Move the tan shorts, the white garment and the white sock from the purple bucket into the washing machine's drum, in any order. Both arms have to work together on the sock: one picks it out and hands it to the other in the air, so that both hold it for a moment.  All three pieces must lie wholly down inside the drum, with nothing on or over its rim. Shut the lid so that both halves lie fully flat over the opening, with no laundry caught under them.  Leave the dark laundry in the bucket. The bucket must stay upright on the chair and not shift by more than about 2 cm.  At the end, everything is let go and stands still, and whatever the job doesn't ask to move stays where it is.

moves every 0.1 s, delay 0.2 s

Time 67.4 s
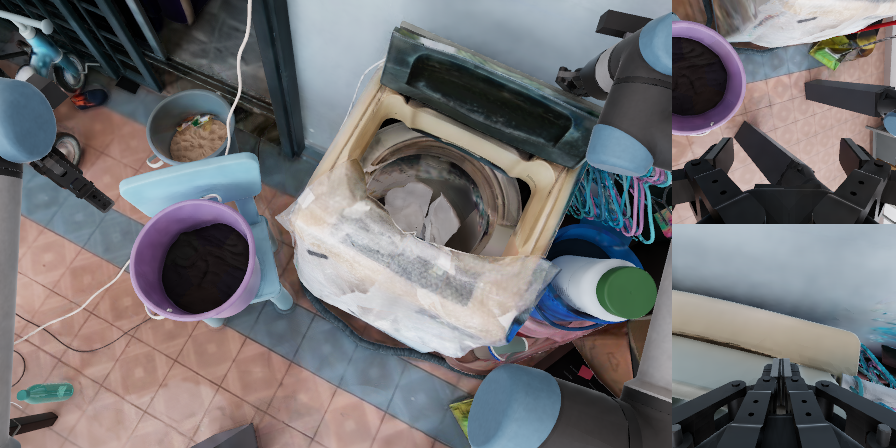C571 R610668369514590541595499470002 L410649312540586469568450447085

R486513478
R487514478
R487516479
R487516479
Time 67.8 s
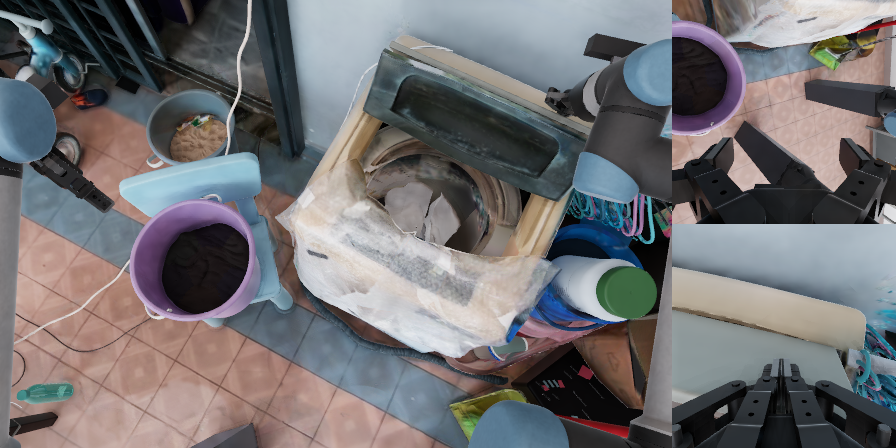C571 R605672361514590542595499470002 L410649312540586469568450447085

R487518480
R487518481
R488520483
R489520483
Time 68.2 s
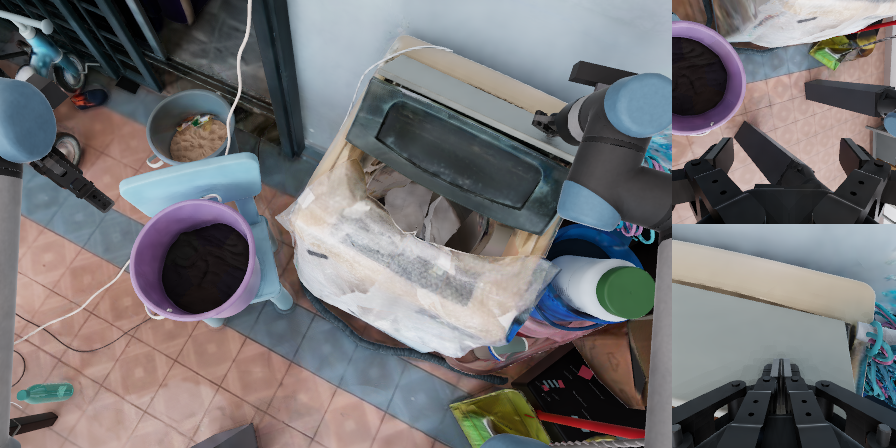C571 R601678354514590542595499470002 L410649312540586469568450447085

R490522484
R491523486
R492523489
R493522490
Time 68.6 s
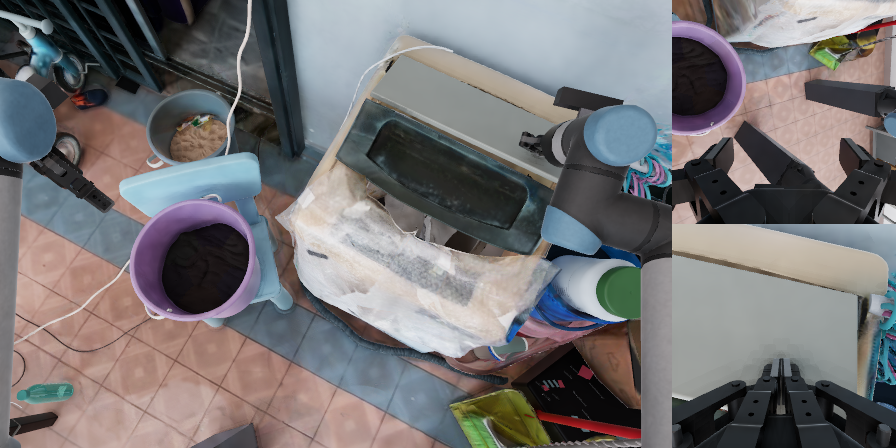C571 R598685348514590541595499470002 L410649312540586469568450447085

R495513494
R498506497
hold
hold
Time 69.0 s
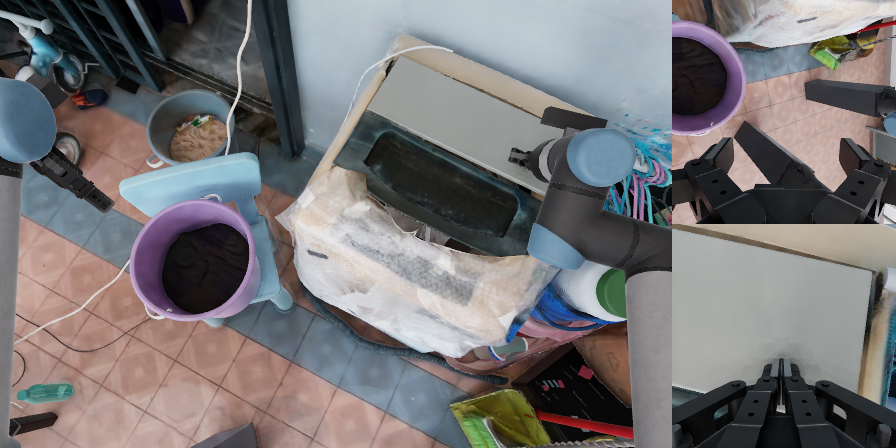C571 R596691346514590541595499470002 L410649312540586469568450447085

hold
R499489497500500500514
R499479494500500500508
R499462483500499500526
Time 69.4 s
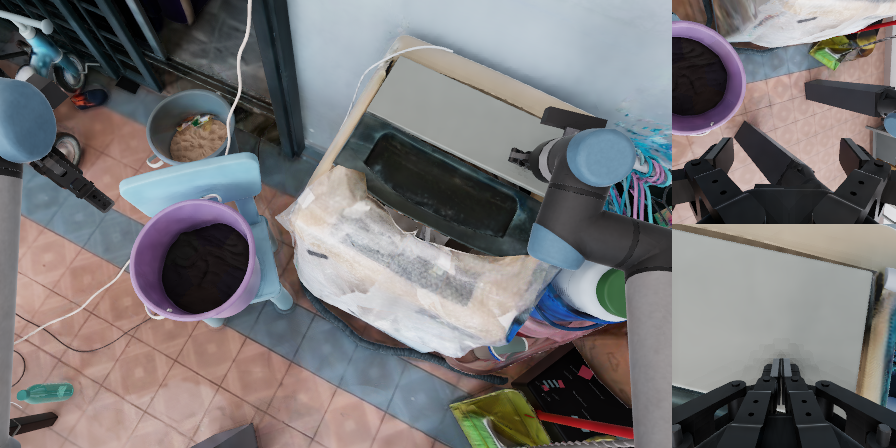C571 R596690346514590541595499470002 L410649312540586469568450447085

R499453475500499500514
R501448460505492500540
R502451451509486499533
R503457446511482499540
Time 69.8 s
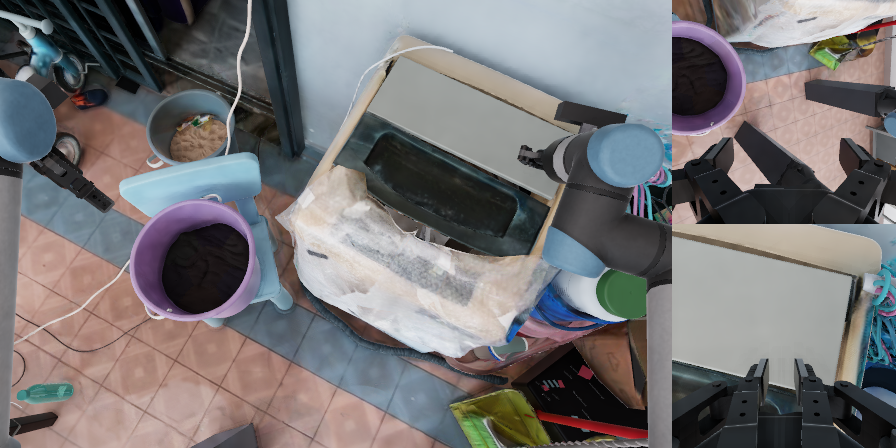C571 R595675337513590542596500472027 L410649312540586469568450447085

R503460449510484499536
R503471460507488499533
R503478469505492499521
R501490485502496500510
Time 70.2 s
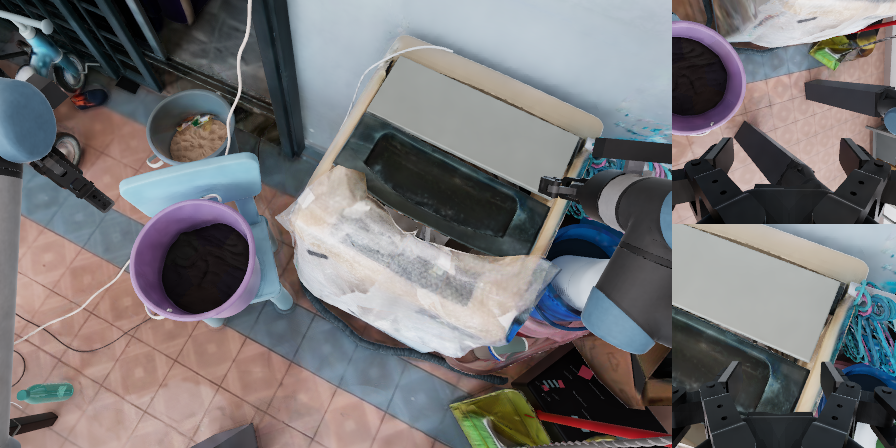C571 R596660319504583555600500492075 L410649312540586469568450447085

R501496493
hold
hold
hold
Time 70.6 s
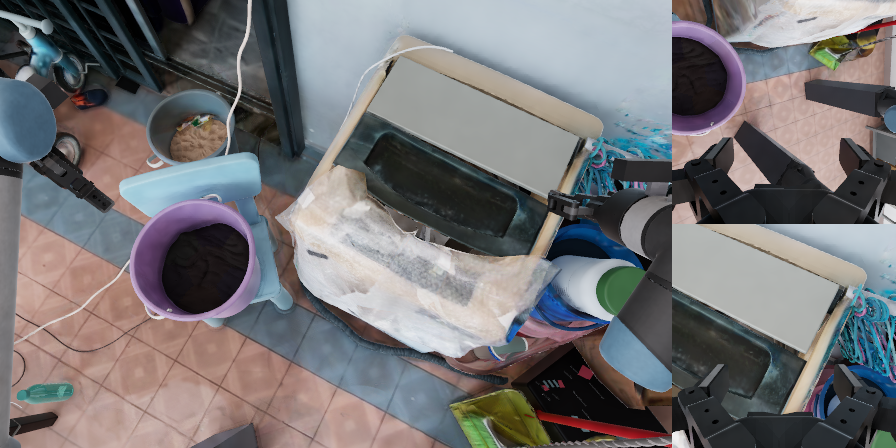C571 R596657315502582557600500496085 L410649312540586469568450447085

hold
hold
hold
hold
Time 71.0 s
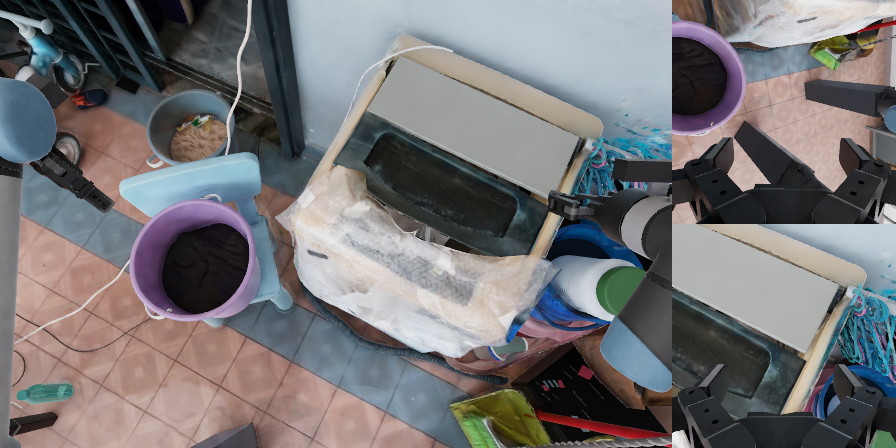C571 R596657315502582557600500496085 L410649312540586469568450447085

hold
hold
hold
hold
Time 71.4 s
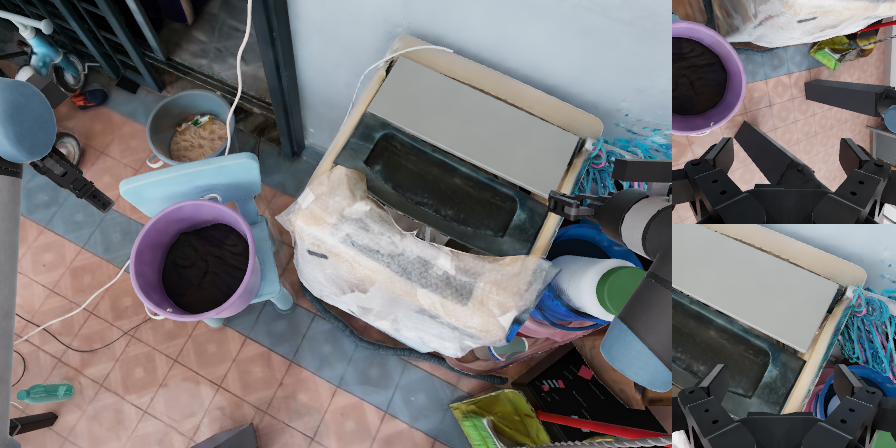C571 R596658315502582557600500496085 L410649312540586469568450447085

hold
hold
hold
hold
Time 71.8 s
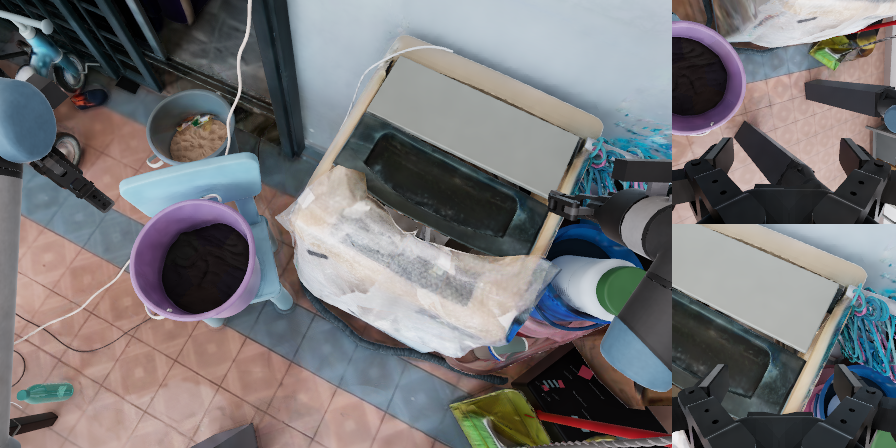C571 R596658315502582557600501496085 L410649312540586469568450447085

done
